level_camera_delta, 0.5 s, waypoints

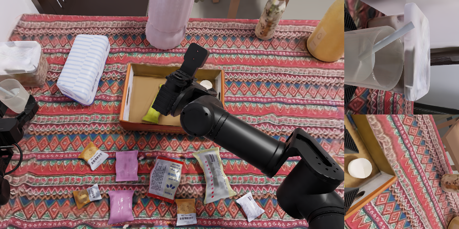R 105 785 457, 37 76 53, 83 0 -56, 54. L -478 839 438, -9 39 92, 100 0 10, 71. Camera 877, 1 91 42, 100 -1 0

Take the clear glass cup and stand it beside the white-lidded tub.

R494513500503503498499 L500512502500501500459
